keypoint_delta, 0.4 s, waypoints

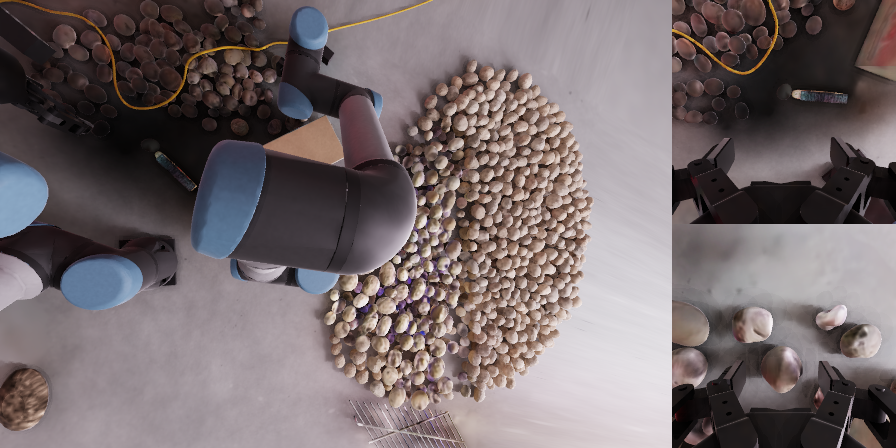R 73 817 358, 0 100 0, 82 0 -58, 64. L -348 545 172, 1 100 0, 75 -1 -66, 85. Camera 854, 23 97 -5, 97 -23 0

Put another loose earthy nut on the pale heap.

R499514499533500477467501523 L500500500503500497497500503
